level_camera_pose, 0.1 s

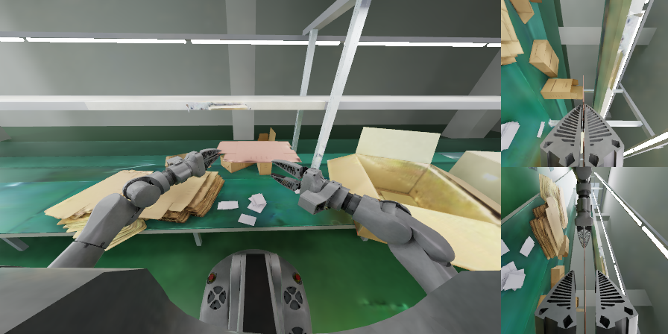R 94 282 464, -71 0 71, 1 -100 0, 50. L -149 283 616, 53 0 85, -1 -100 0, 3. Base. Head 0 30. Camera 609, 0 51 86, 100 0 0
R524570366429500571501400500050 L463571404553500585499400500003 B500500500 E500500

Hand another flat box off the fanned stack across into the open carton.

R521571368429500571501400501050 L463571404553500585499400500000 E500499
